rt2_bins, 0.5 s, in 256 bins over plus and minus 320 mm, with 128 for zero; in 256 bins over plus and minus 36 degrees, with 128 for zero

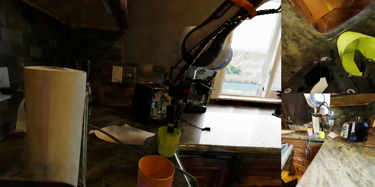R 451 149 83, -4 10 -99, -36 93 10, 40. Camera 129 574 314, 76 -62 -21, -62 -78 8

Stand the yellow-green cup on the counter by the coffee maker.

0 128 128 128 128 128 128 139
